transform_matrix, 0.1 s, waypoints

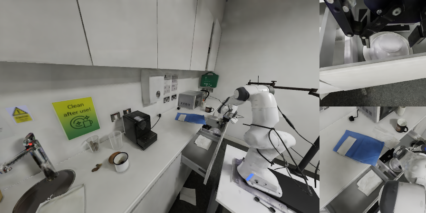R 256 -527 -79, 17 -1 -98, -16 -99 -2, 76. Camera 220 784 605, 61 -71 -35, -76 -65 0
matrix: 0.972 -0.160 0.175 0.256 -0.160 -0.987 -0.009 -0.527 0.174 -0.019 -0.985 -0.079; gripper: 0.076

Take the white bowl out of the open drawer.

matrix: 0.921 -0.386 0.061 0.286 -0.386 -0.923 -0.012 -0.545 0.060 -0.013 -0.998 -0.078
